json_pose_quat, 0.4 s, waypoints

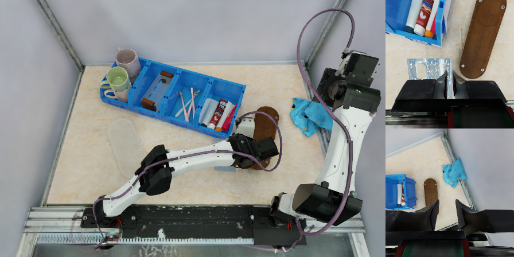R 309 -431 316, 67 -27 -69, -38 -92 0, 47. L 229 -173 94, 68 -5 -73, -7 -100 0, 11. Camera -159 -26 964, 49 2 -87, 0 -100 -3
{"right": {"position": [0.309, -0.431, 0.316], "rotation": [0.075, 0.902, -0.179, 0.384], "gripper": 0.047}, "left": {"position": [0.229, -0.173, 0.094], "rotation": [0.013, 0.930, -0.033, 0.365], "gripper": 0.011}}

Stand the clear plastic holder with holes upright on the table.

{"right": {"rotation": [0.074, 0.902, -0.173, 0.388], "gripper": 0.046}, "left": {"position": [0.230, -0.167, 0.104], "rotation": [0.007, 0.927, -0.034, 0.373], "gripper": 0.000}}
